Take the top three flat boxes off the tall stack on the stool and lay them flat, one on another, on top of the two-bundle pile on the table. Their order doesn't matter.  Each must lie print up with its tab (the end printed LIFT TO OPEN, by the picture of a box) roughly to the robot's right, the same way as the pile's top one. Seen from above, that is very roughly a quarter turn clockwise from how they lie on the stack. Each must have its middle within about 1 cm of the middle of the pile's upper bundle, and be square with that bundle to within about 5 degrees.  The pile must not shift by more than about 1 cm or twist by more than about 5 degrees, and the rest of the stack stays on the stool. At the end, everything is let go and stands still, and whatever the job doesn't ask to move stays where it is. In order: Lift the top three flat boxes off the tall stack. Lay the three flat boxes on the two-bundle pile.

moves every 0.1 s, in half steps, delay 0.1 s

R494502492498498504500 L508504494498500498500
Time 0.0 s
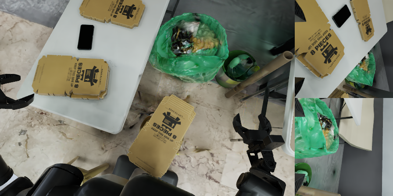C574 R613693291504528596600499496095e563685160 L388661309558560556568503427095e386665209

R485506485496498508500 L513508487494500494500
R472512465495494514495e514482455 L530520470487500489494
R459516452493492520495e515476439 L546528458483500485494e497486450
R448528427487488527489 L565540440477500477487e501484436
R431528416486486535490 L570550426469500476490
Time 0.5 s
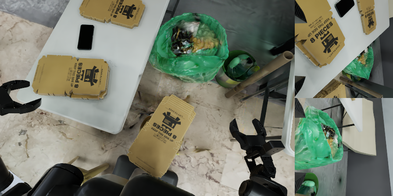C574 R603696281492532594599516503089e564681151 L398666300565558549567486427088e388664202

R425532404482486541485 L582556418466500472484
R416532396482484543489e494452420 L594558413464500468488
R416534392482482545485e501442414 L597560409464500466484e530494430
R418540390480482543489 L597558409464502466489e530486428
R416538392480482543484 L589562407462500468484
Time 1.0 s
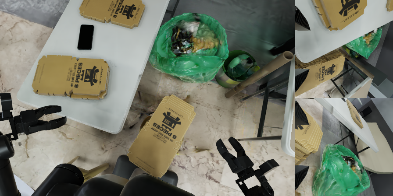C574 R581704256463537585583554513069e561671134 L420680279581549532557446438067e395664187

R414538392480482545488 L593560411462500468488
R416538392480484545484e509436443 L597560411462500466484
R416538390480484545489e517434447 L597558409464500466489e539478438
R410542389480480547485 L597558409464500466484e531470440
R408540393480482547489 L589560407462500468489
